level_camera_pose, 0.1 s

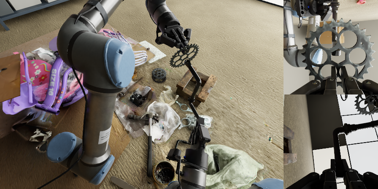R 234 483 204, 29 -14 95, 5 -99 -16, 13. L 158 297 401, 33 12 -93, 94 -2 34, 10. Camera 779, 1 83 56, 100 -1 0
R558621301529486595505401484013 L540574350533512407594498534010

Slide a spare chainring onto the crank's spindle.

R558621301529486595505401484000 L540574347533512406594495533000
